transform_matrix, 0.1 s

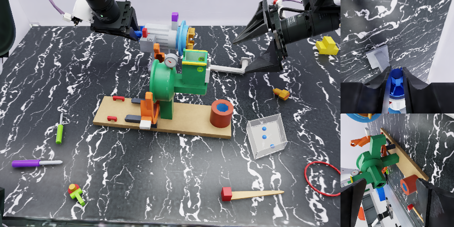R 421 -149 121, 12 88 -46, 0 -47 -88, 85. L 528 143 106, 49 -8 -87, 86 -12 50, 19. Camera -104 -8 483, 67 5 -74, 6 -100 -2
right matrix: 0.992 0.000 0.123 0.421 -0.109 -0.467 0.877 -0.149 0.057 -0.884 -0.464 0.121; gripper: 0.085
left matrix: 0.147 0.858 0.492 0.528 0.989 -0.124 -0.078 0.143 -0.006 0.498 -0.867 0.106; gripper: 0.019

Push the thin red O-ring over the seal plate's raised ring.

right matrix: 0.995 -0.033 0.090 0.372 -0.092 -0.611 0.787 -0.179 0.029 -0.791 -0.611 0.119; gripper: 0.086
left matrix: 0.148 0.858 0.493 0.528 0.989 -0.125 -0.079 0.143 -0.006 0.499 -0.867 0.106; gripper: 0.000
